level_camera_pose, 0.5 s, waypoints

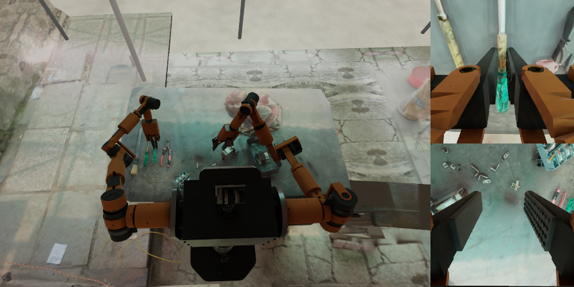R 7 1104 538, -34 94 -7, -92 -34 -18, 44. L -378 1299 649, 0 94 -35, 100 1 4, 8. Camera 1322, -1 89 46, 100 1 0
R502776385466594493408466482044 L405825412500594465600501504008

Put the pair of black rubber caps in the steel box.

R501776384467594493408467481045 L406825412500594465600501504032
